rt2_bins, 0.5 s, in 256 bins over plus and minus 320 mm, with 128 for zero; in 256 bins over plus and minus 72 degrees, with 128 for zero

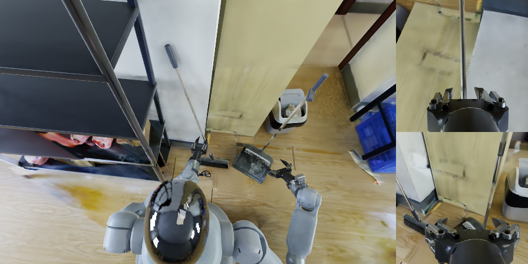R 419 -463 403, 76 30 -58, 37 -93 1, 97. L 543 -49 399, 94 -20 -26, 13 95 -28, 47. Camera 6 -34 1565, 44 1 -90, 7 -100 2

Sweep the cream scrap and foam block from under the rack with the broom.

0 128 128 128 128 128 128 0 131 127 127 128 128 128 255
